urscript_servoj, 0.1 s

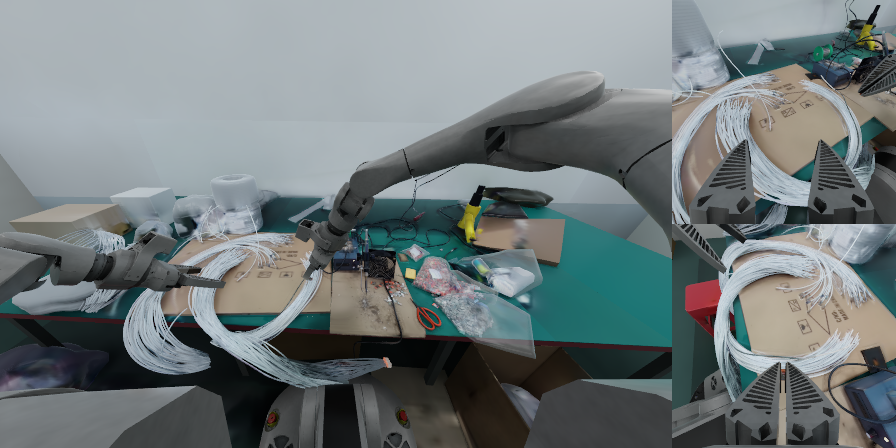R joints 44 -19 -123 -100 107 -37 -1, 363 110 123, 20 40 -89, 94 -33 6, 7. L joints 96 54 -43 -119 -25 59 -57, 333 419 144, 61 -36 -71, -50 -87 0, 119. Base. Camera -129 24 586, 88 -2 -47, -2 -100 1
servoj([0.7657, -0.3334, -2.1423, -1.7449, 1.8662, -0.6468, -0.0114]) # right
rq_move(239) # right
servoj([1.6756, 0.9341, -0.7515, -2.0715, -0.4352, 1.0334, -0.9896]) # left
rq_move(2) # left
set_base([0.000, 0.000, 0.0000])

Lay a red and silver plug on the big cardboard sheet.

servoj([0.7422, -0.2649, -2.1320, -1.6754, 1.8278, -0.6439, 0.0329]) # right
rq_move(248) # right
set_base([0.000, 0.000, 0.0001])
